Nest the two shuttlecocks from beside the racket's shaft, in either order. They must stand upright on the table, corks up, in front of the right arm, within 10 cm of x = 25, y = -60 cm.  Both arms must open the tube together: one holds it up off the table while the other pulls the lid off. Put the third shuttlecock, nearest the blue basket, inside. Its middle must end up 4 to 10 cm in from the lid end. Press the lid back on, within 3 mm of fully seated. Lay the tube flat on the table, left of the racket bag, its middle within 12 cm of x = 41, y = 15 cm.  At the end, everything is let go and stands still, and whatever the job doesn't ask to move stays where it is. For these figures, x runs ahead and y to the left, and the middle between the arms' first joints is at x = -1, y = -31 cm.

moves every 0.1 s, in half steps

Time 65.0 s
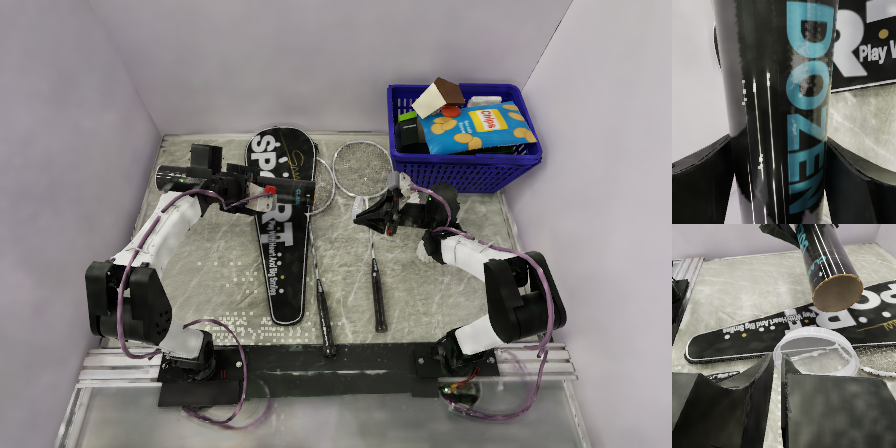C559 R518685367401501513513504599006 L450691393545569556490566426066

R535528482484512480496 L553498477498514486490
R525540479479512475496 L556498471496516481490
R523550481473516472496 L556498469496514481490
R533564478464526463496 L553498466496512481490
R544572473457532454496 L551500466496512481490
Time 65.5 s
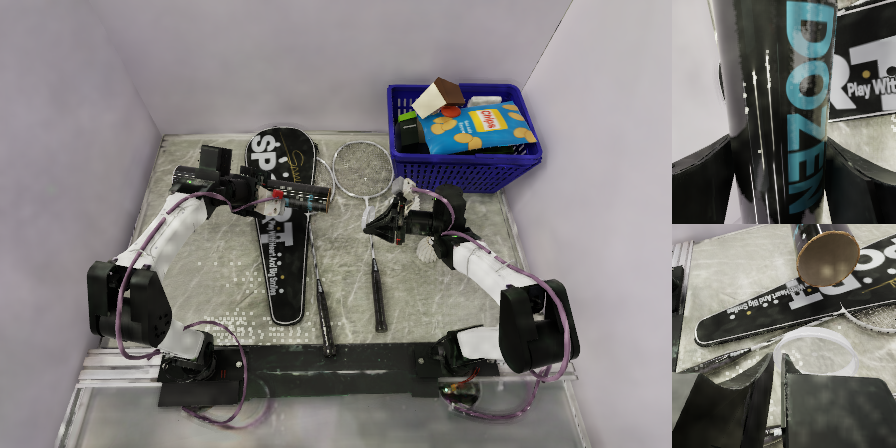C559 R524690363404517521524515596006 L460691390556566550487566426066

R552576468453538446496 L536500474498508486490
R559576467451538441496 L520502482498502488490
R559580461447538439496 L510502487499500492490
R562584456445538439496 L505504489499498494490
R564582454446538437496 L504504488
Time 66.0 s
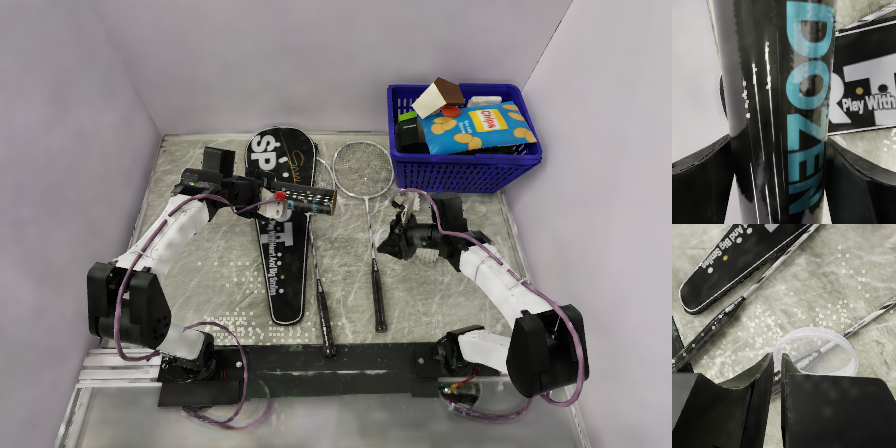C559 R534703356421553531552531580006 L463691388560565547488566426066

R566576454447538439496 L504504488
R566568456447540439496 L503502490
R566568456447542439496 L502500496
R566570454445542439496
R569568452445542439496
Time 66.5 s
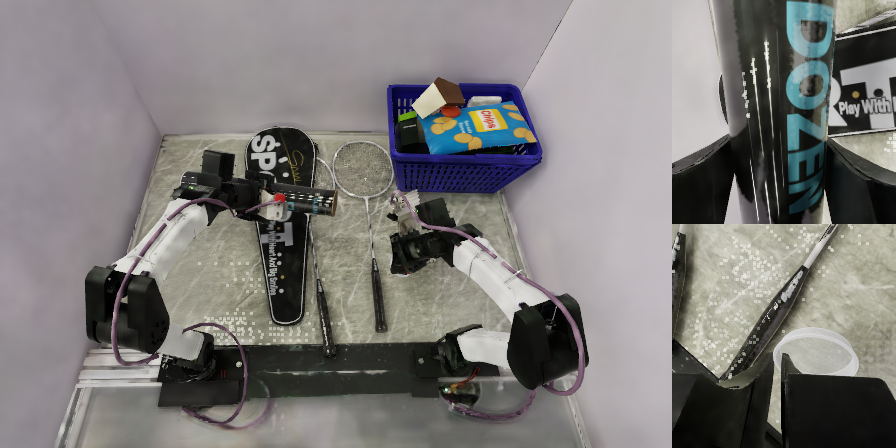C559 R544717348451584523578530554006 L463691387561563548490566426066

R568562456449540441496
R564556458451538443496
R551554466464530453496
R540554475472522464496
R524552485485512476496
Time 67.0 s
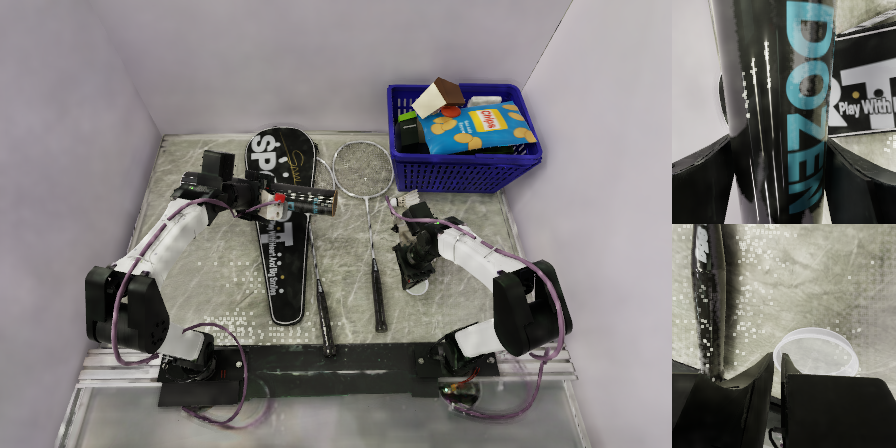C559 R553728342479597507593518531006 L463691387561563548490566426066

R518556488490506483496
R511544491493502489496
R507528495497500492496
R502512500
R502508498499498494496
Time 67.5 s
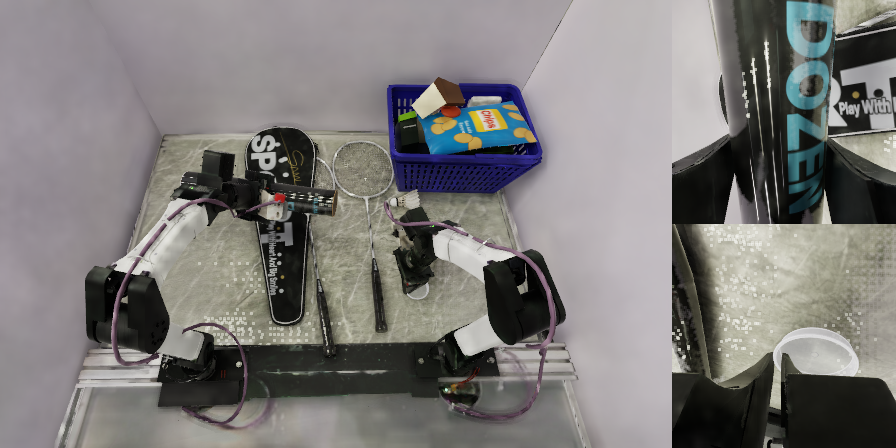C559 R554733342482598505595516527006 L463691387561563548490566426066

R505508493497498494496
R505508491497496494496
R505508491497496496496
R505506493497498496496
R503504494
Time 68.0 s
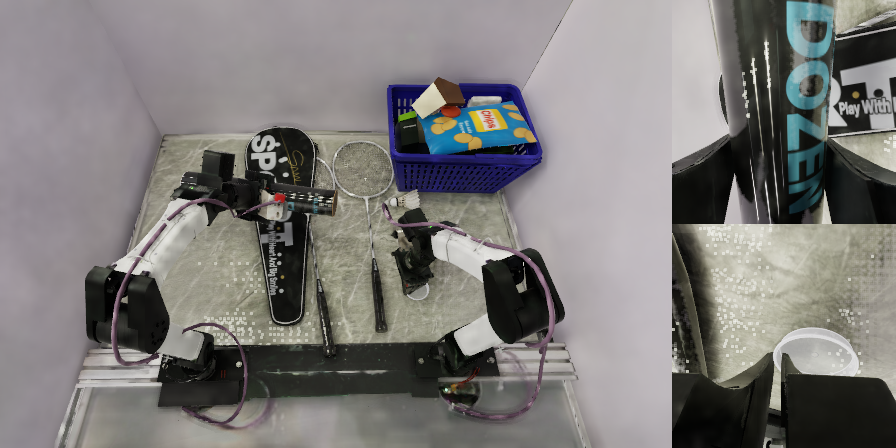C559 R554734341484599505595514528006 L463691387561563548490566426066

R502502496
R501502496
R502502496498500500514
R501502496498500500514
R501502496498500500512
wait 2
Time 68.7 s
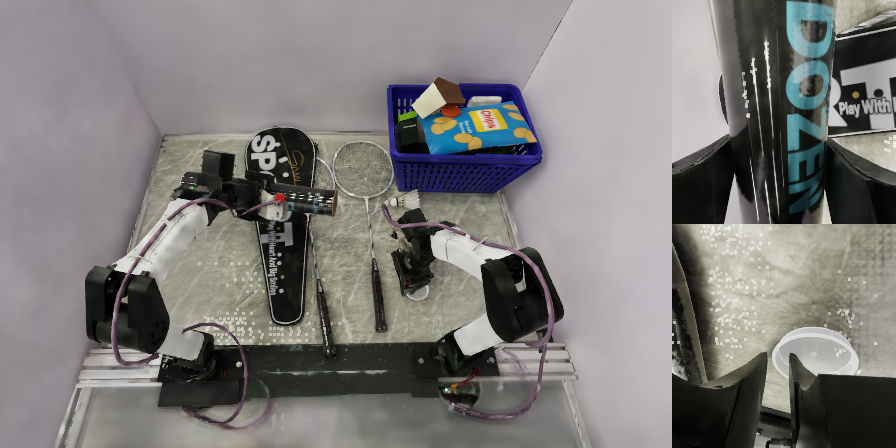C559 R555735341484599504595514528018 L463691387561563548490566426066

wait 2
R500476498
R500452498
R499432524506516497524
R493416558519534496524
R486426591531554494517
R489446603536568490500
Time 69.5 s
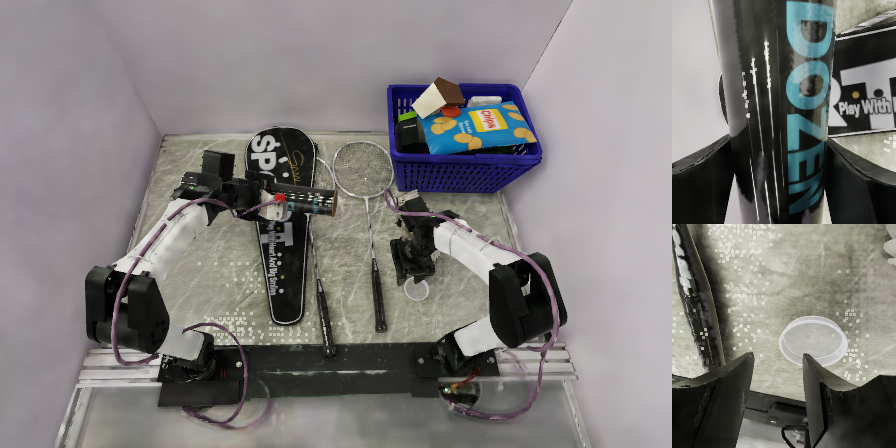C559 R554726346488599511598510515042 L463691387561563548490566426066

R490462608536578488500
R489468618540582489500
R487470629544586489500
R489468634546586490500
R488464638548588488500
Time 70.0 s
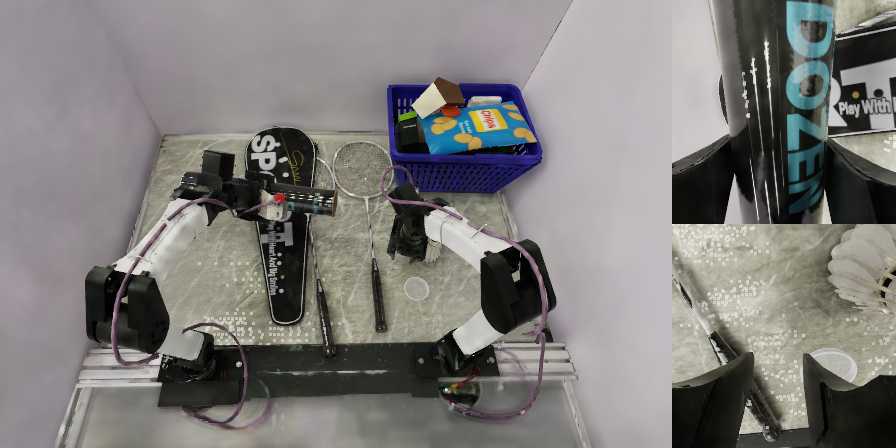C559 R552723363507596529596502471042 L463691387561563548490566426066

R490462638550588488500
R493460636550588488500
R497460631550588486500
R502460627550590486500
R505460620548590484500
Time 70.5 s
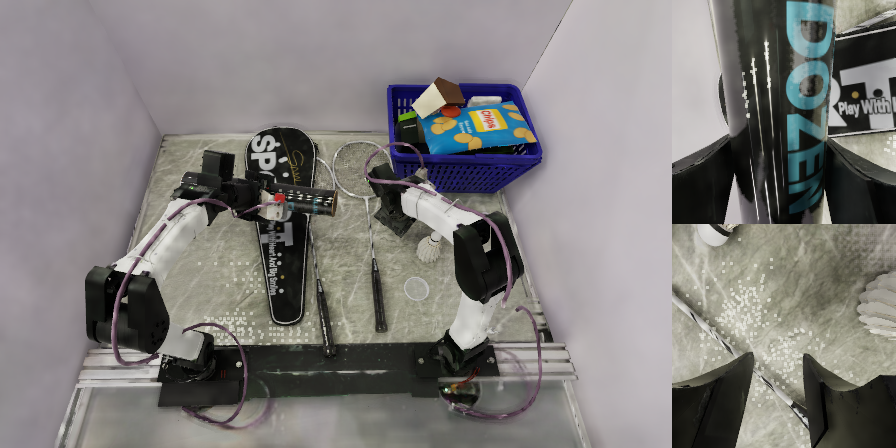C559 R548720385531586541571507430042 L463691387561563548490566426066

R508462612546590484500
R512460608545588482500
R519470601543586481500
R526480594539582481500
R536506563529560481500
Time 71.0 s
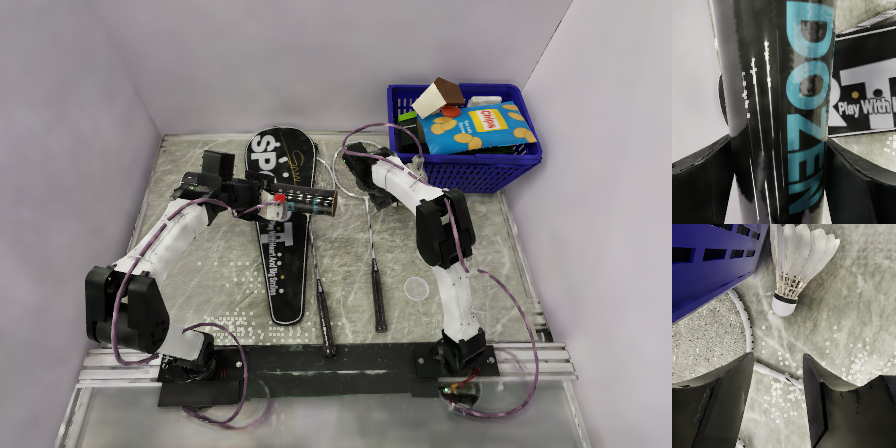C559 R544719408555575537531524408042 L463691387561563548490566425066

R546524536516538484500
R547514512510520485500
R535494513509512489500
R531488510507508491500
R527488510505506491500
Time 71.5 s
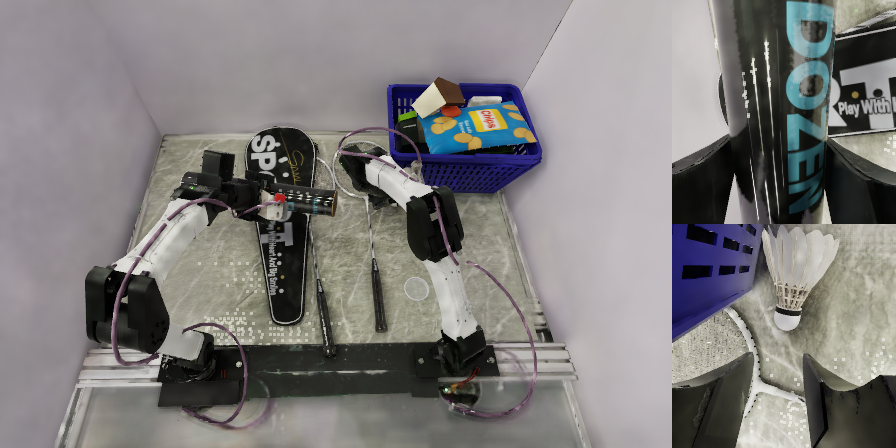C559 R546723409561572534522526406042 L463691387561563548490566425066

R527490508505506491500
R527488508503504490500
R523490507503504492500
R516494502501502494500
R508496501
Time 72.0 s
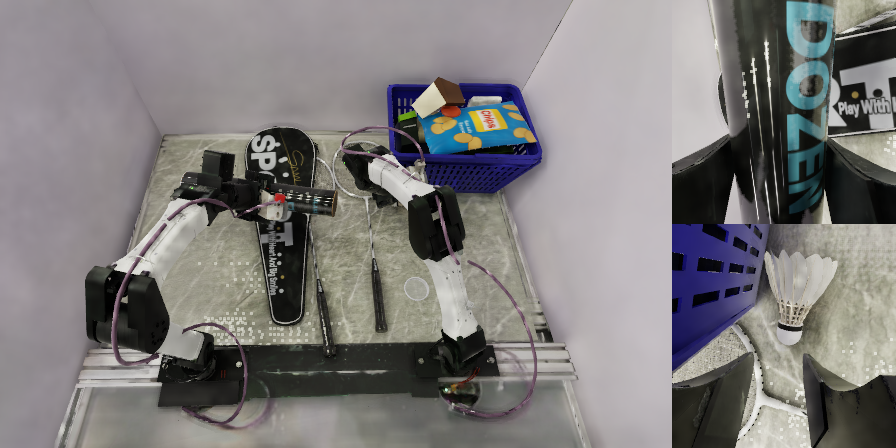C559 R550722410564569534520527406042 L463691387561563548490566425066

hold
hold
R496500499
R496500499
R496500501
R496500501
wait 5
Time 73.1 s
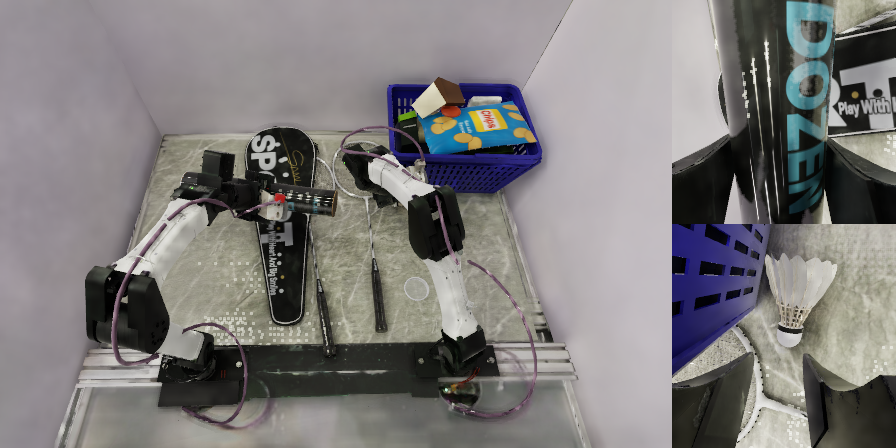C559 R550722411565568534521527406042 L463691387561563548490566425066

hold
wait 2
R508518501498502500495
R514532502496502498495
R514534502
R518538504
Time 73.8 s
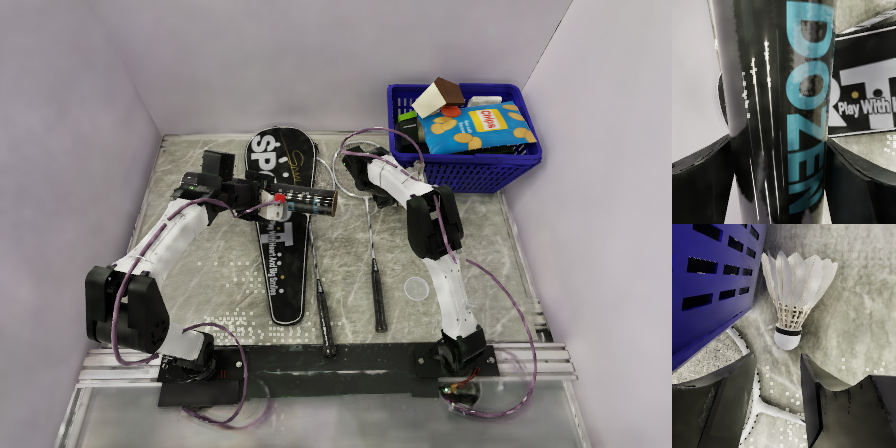C559 R551724411565568533520526406038 L463691387561563548490566425066

R520536505496502498500
R520538503
R518534502
R514530502
R512528500
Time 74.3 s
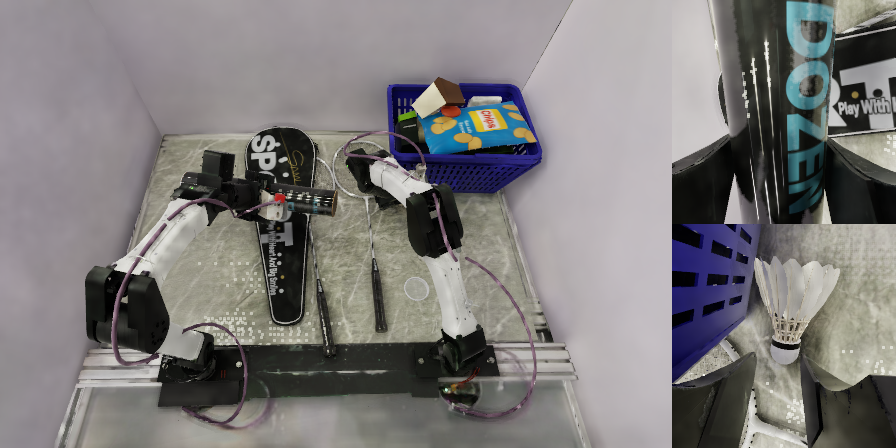C559 R553729412566568532519526405038 L463691387561563548490566425066

R514528500
R514530500
R514528500
R512524498
R511520495
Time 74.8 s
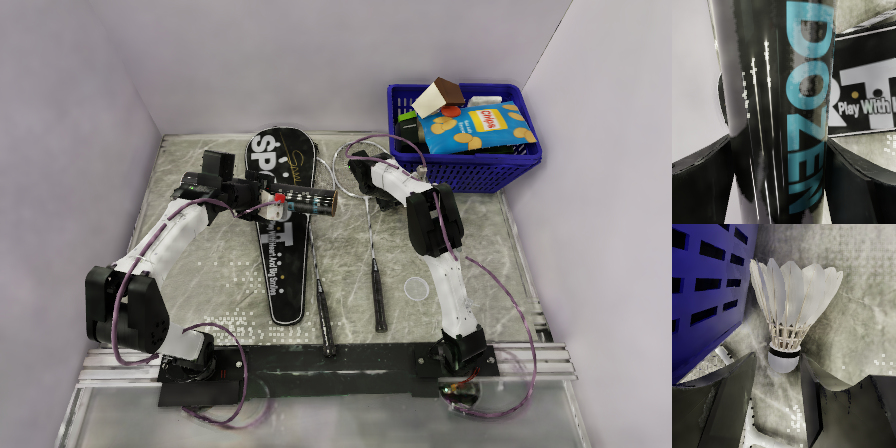C559 R554731413566568532519526405038 L463691387561563548490566425066

R509516495
R507514495
R509514495
R509514495
R507510495
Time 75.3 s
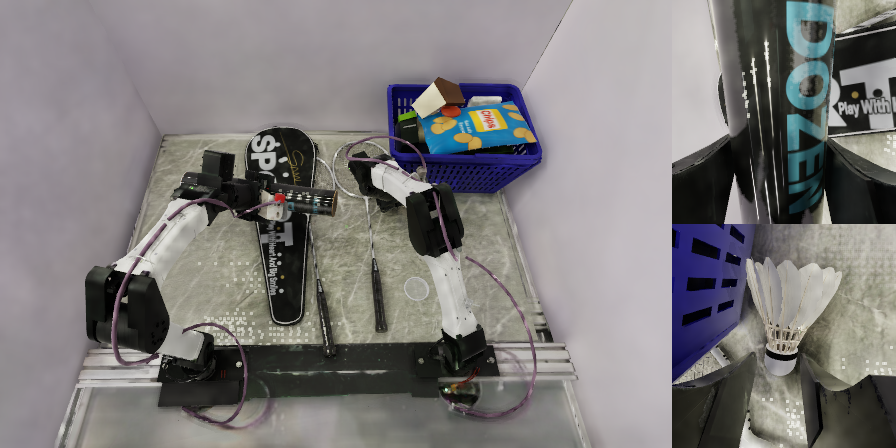C559 R554732412566568532520525405038 L463691387561563548490566425066

R504508497
R504506497
R502508496
R503508494
R503506494
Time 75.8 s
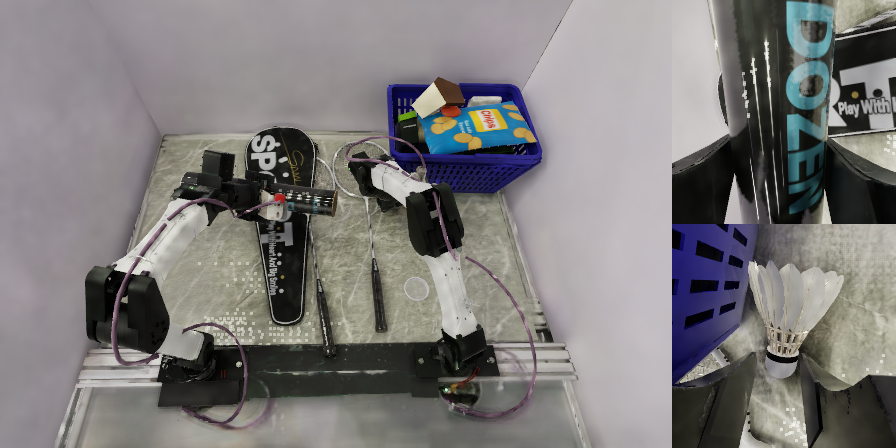C559 R555732413567567533521525406038 L463691387561563548490566425066

R501508494496500501463
R501508494496500503463
R499504496498500504478
R496504498498500504481
R497504496498500504481
R497504496498500504481
R497504496
R497502496
R497504496
R496502498
R496502498
R497502496
R497502496
R497502496
R493480491
R490458485
R486420454498490502490
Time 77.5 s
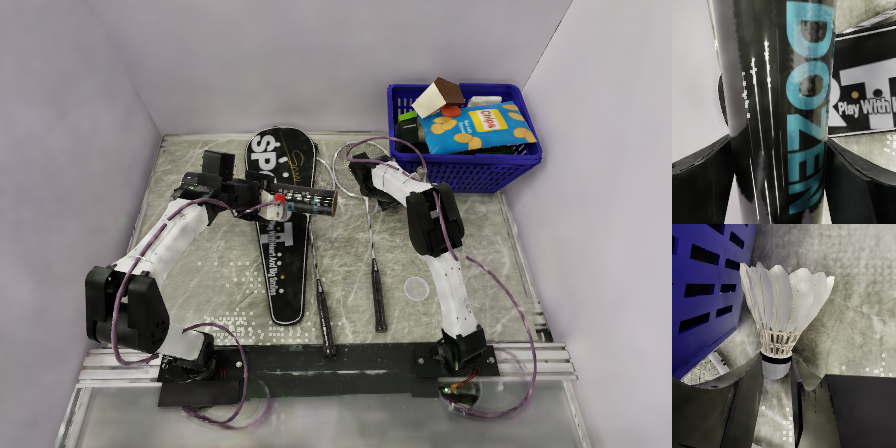C559 R556733412567567531521524405021 L463691387561563548490566425066

R483382425500478500490
R487372414504468497490
R477368425514460498490
R473390442519456496490
R479418447517458494490
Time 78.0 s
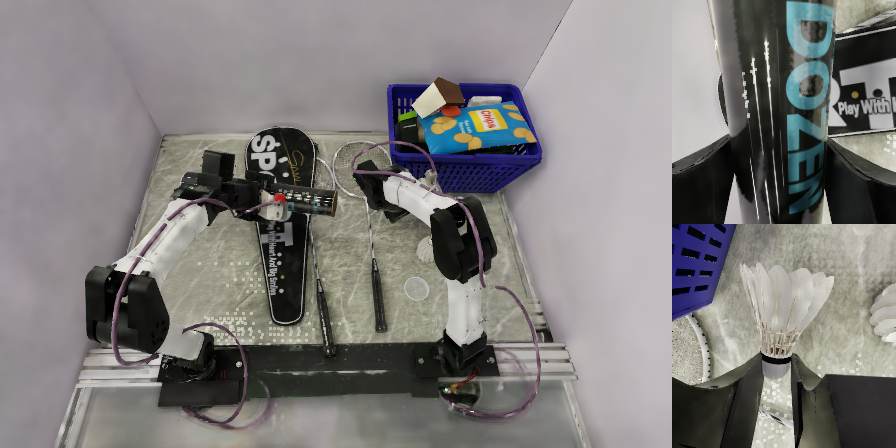C559 R556718393561568540538519409021 L463691387561563548490566425066

R481416431519444490490
R481402413522432489490
R475388412526420489490
R468382431529416492490
R462404463528414489490
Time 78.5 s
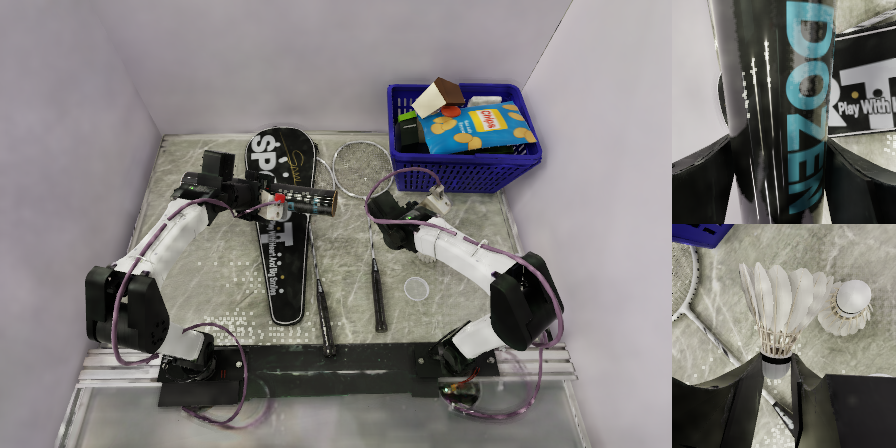C559 R555706372541563566573521435021 L463691387561563548490566425066

R463430475522414487490
R454448496518412486490
R448452510520410486490
R443452521522408489490
R442452527521408491490
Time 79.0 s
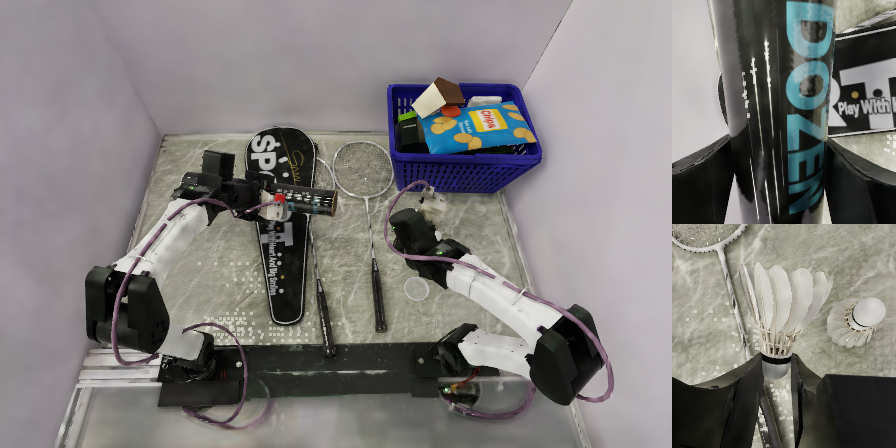C559 R552703367507559580597514480021 L463691387561563548490566425066

R442448527523406493490
R436446524523404495490
R435444520525402495490
R433442516527400497490
R434444514527398497490
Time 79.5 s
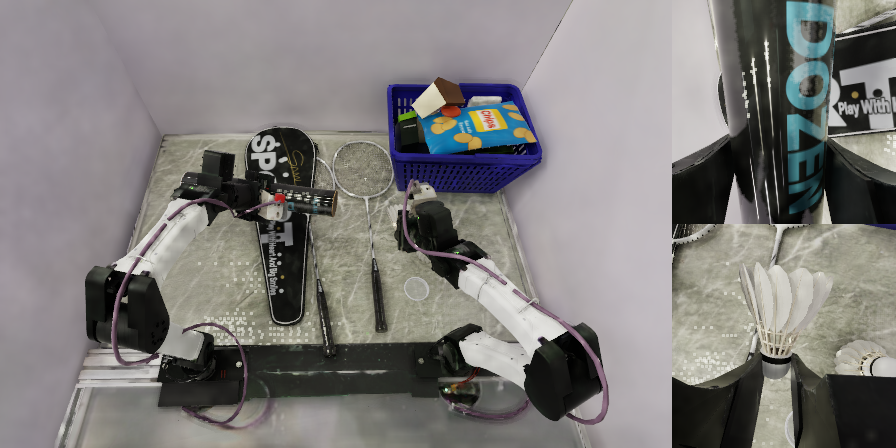C559 R547702368470559575595509531021 L463691387561563548490566425066

R436442512527398497490
R434442512527398497490
R432432513529396498490
R434428510528396500490
R439432504528396500490
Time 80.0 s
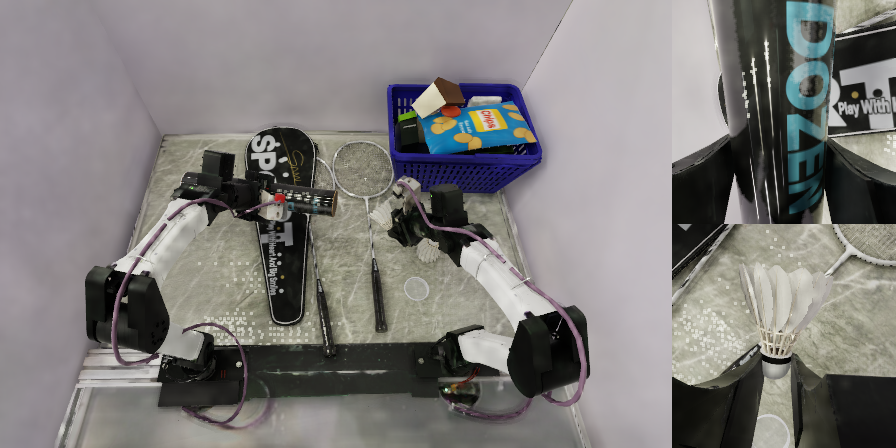C559 R542701369440559554569504572021 L463691387561563548490566425066

R437442500524400499490
R436448498522404499490
R427454501518422502490
R423460506514440504490
R437464500511460507490
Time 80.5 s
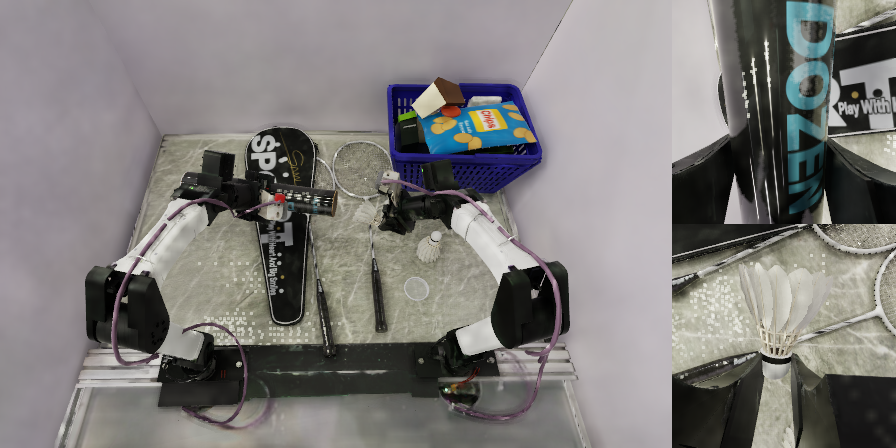C559 R533698372423560522526498597021 L463691387561563548490566425066

R452462498511474507490
R470460498511484509490
R475458503511490509490
R475456505511490509490
R475456507511492511490
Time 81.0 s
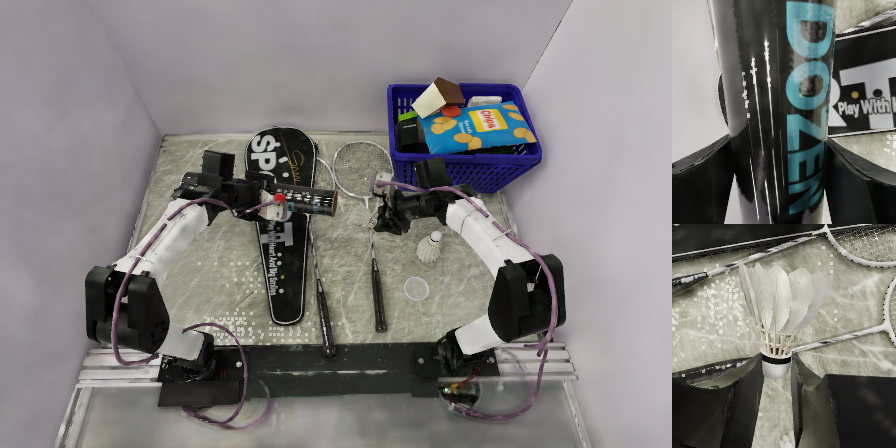C559 R530697371422560517520498598021 L463691387561563548490566425066

R477460507511492509490
R484474502507494507490
R492484503505498505490
R498490504
R499492504
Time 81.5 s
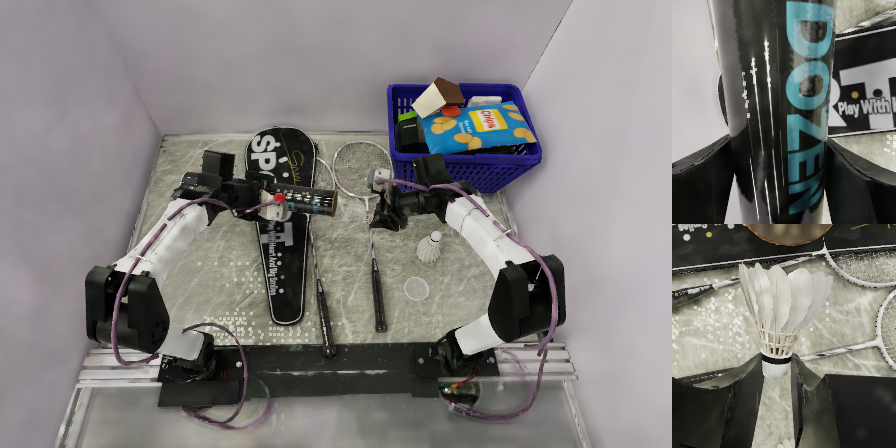C559 R528694371419556516516496599021 L463691387561563548490566425066

R501494504
R502496502
hold
hold
hold
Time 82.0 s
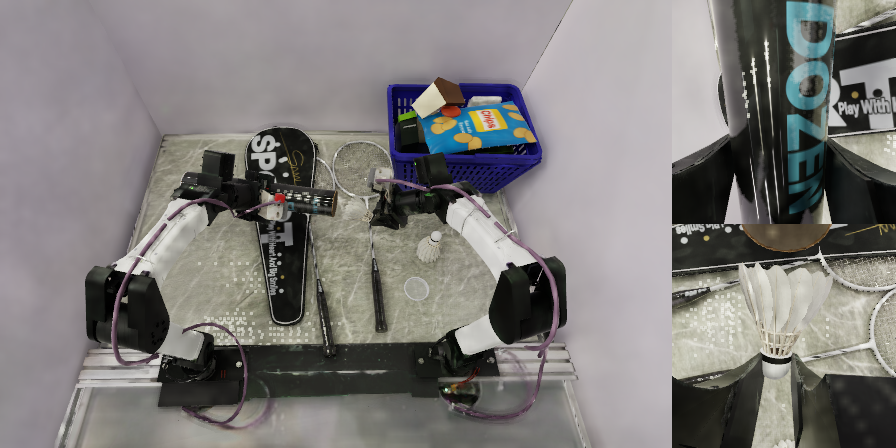C559 R527693372418555517516493598021 L463691387561563548490566425066

R502506498
R502506498
R502506498
R502506498
R502506498
R502506498
R502506498
R502506498
R502506498
R494506499498498498490
R484506502498496498490
R473506505498492498490
R463508509496490498490
R457508519496490498490
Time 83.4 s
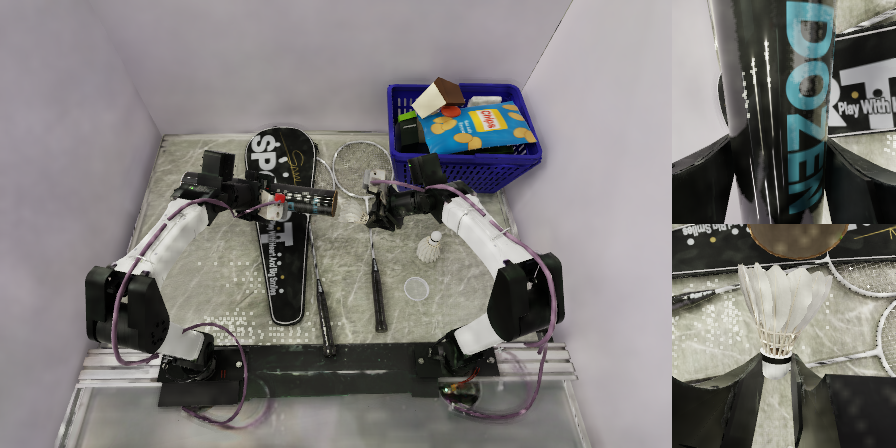C559 R524694371418556513513495599021 L463691387561563548490566425066

R455504522498490498490
R457502521500490498490
R459502519500490498490
R461494517499492490490
R460484513498492482490
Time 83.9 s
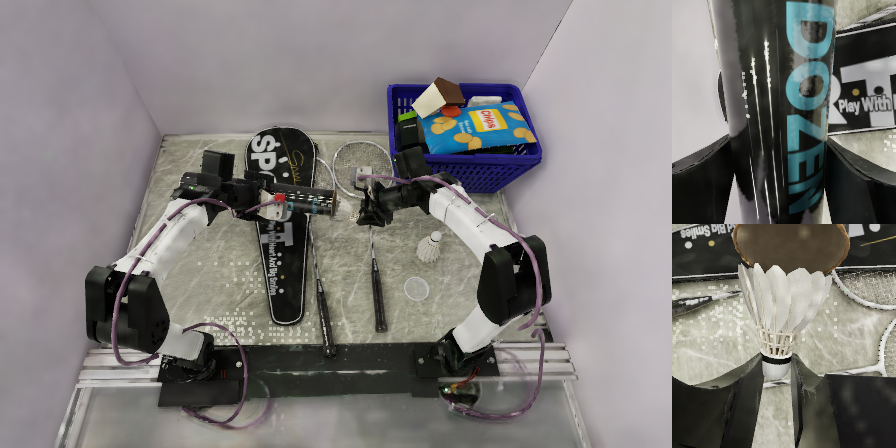C559 R519696374420560509510498600021 L462691387559564549490566425066

R454476510498492471490 L504498499
R451472508496492465490 L511498495
R445472505498490467490 L517496494501506496490
R441474505498490471490 L525496491499510494490
R441478503499490480490 L532496488499512492490
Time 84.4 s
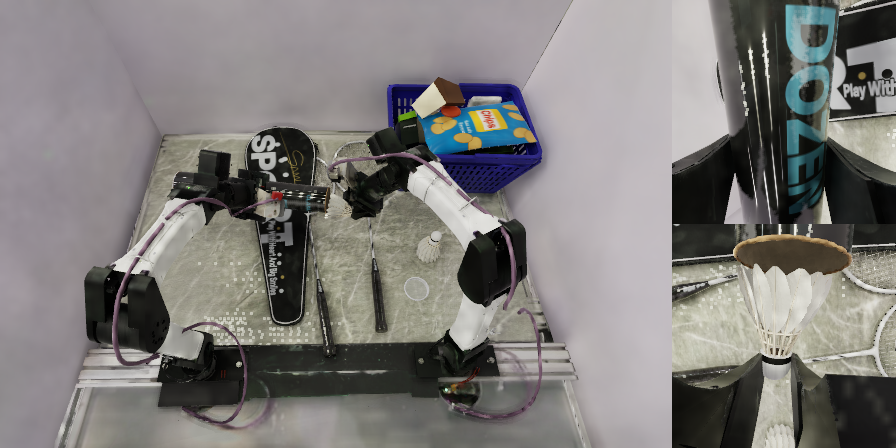C559 R515693376438578506509500600021 L458691389554566552492566426066

R439480502499490490490 L538494485497514490490
R437484500501490496490 L542494483497516490490
R436484500502490502490 L544494484498516488490
R429484503505490509490 L544492486498516488490
R425486506506490513490 L546490486498516486490
